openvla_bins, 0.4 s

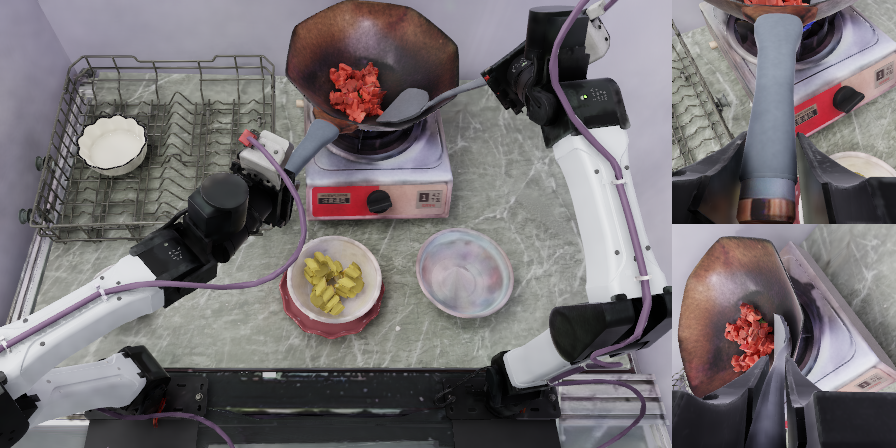R 243 -230 814, 7 -49 87, 65 69 33, 12. L -81 -70 834, 45 -64 63, 88 43 -19, 35. Camera 956, 4 -48 -87

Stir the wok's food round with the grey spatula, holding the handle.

117 104 150 151 125 128 0 128 128 129 128 128 128 0
